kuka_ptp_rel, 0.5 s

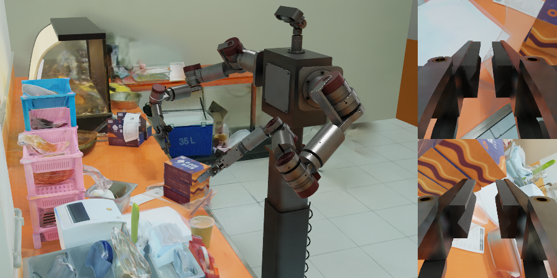R joints 143 -37 -138 -68 -42 -63 39, 457 -214 177, 12 93 -34, 52 24 82, 18. L joints 36 61 0 -128 -5 84 -80, 404 138 180, 62 -41 -67, -57 -82 -3, 10. Camera 936 1678 932, -32 -88 -34, -94 34 0

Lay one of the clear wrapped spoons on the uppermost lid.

R: PTP_REL {A1 -3.08, A2 6.09, A3 1.96, A4 -0.28, A5 4.72, A6 -4.61, A7 -3.15}
R: GRIP(63.1)
L: PTP_REL {A1 -11.46, A2 -22.73, A3 -7.40, A4 8.92, A5 -35.69, A6 -29.16, A7 32.74}
L: GRIP(31.9)
